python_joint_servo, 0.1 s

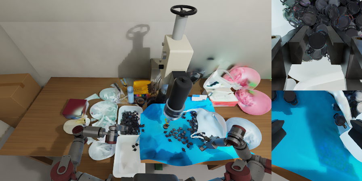R joints 136 -28 -87 -121 84 129 12, 321 -460 159, 30 3 -95, 61 -77 17, 82. L joints 17 67 -11 -105 -49 89 -82, 465 197 110, 44 -11 -89, -22 -98 1, 24. Camera -53 62 1222, 66 3 -75, 3 -100 -1
right.servo_j([2.365, -0.483, -1.520, -2.115, 1.458, 2.257, 0.218])
right.gripper.move(0.082)
left.servo_j([0.294, 1.171, -0.187, -1.835, -0.861, 1.561, -1.439])
left.gripper.move(0.024)

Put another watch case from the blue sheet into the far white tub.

left.servo_j([0.338, 1.170, -0.164, -1.823, -0.816, 1.536, -1.457])
left.gripper.move(0.011)
